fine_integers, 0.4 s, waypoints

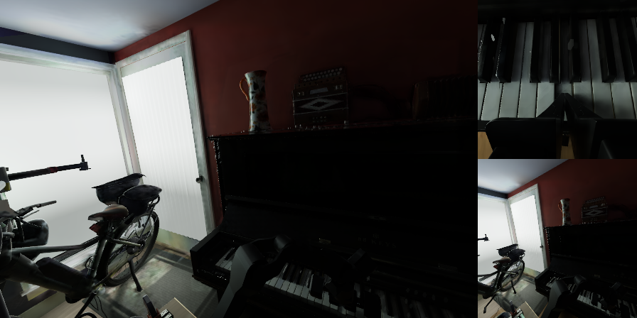R 459 -187 11, 46 10 -88, 17 -98 -2, 0. Camera -120 -323 630, 73 66 -20, 65 -75 -10
45875,-18710,1053,-29751,-2501,-7440,0

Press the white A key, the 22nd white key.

45861,-18805,2355,-29839,-2514,-7351,0
